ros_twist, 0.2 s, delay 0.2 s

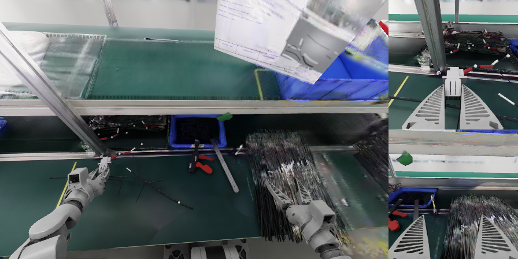R 327 -276 204, 91 -3 -40, -2 -100 3, 119. L 445 526 117, 76 10 -64, 12 -99 -1, 36. Camera 160 149 830, 58 -8 -81, -6 -100 6

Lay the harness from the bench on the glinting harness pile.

right_twist: {linear: {x: 0.001, y: -0.006, z: 0.003}, angular: {x: 0.00, y: 0.00, z: 0.00}}
right_gripper: {position: 0.119}
left_twist: {linear: {x: 0.014, y: -0.142, z: 0.018}, angular: {x: 0.01, y: 0.00, z: -0.21}}
left_gripper: {position: 0.000}
